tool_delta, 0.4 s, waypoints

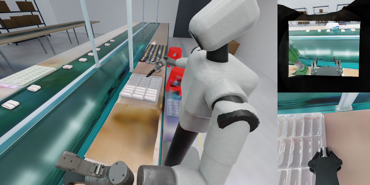R 101 664 1159, -62 77 17, 27 0 96, 12. L -294 485 132, -96 26 10, 10 0 99, 72. Camera 684, 0 62 79, 100 0 0

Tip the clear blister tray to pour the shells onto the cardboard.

R519495478500500500488 L500500500500500500500
